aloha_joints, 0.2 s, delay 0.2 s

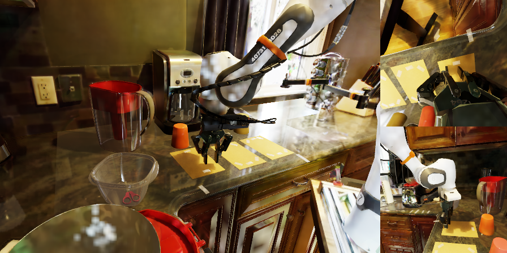R joints 2 3 -7 -140 0 142 50, 472 -37 38, -3 2 -100, 83 56 -2, 32. Camera 326 593 416, 31 -87 -37, -94 -35 4
[0.033, 0.047, -0.116, -2.449, 0.007, 2.481, 0.877, 0.37]

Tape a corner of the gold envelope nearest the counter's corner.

[0.149, 0.017, -0.005, -2.521, -0.047, 2.557, 0.790, 0.37]
